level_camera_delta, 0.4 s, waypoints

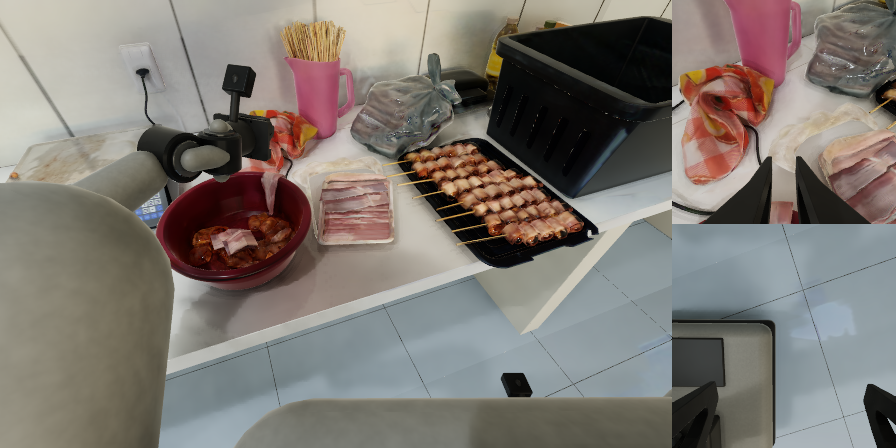R 342 793 170, 1 96 29, 100 -1 0, 89. L -136 324 571, 30 36 89, 95 0 -32, 15. Base. Camera 541, -1 71 70, 100 1 0

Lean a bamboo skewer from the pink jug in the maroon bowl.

R500500500500500500500 L528425563530478496499 B500500500
